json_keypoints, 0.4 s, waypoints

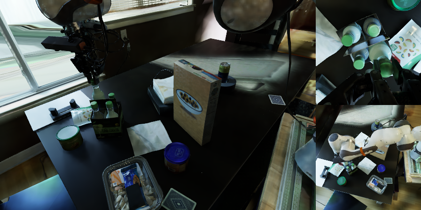R 752 188 240, 0 0 -100, 96 28 0, 25. Camera 193 510 545, 50 -64 -59, -80 -60 -4
{"arm": {"points": [752.6, 188.6, 359.7, 730.3, 182.0, 239.8, 773.9, 194.7, 239.6]}}

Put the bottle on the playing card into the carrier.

{"arm": {"points": [758.8, 187.9, 314.2, 749.1, 184.2, 194.2, 767.9, 191.5, 194.2]}}
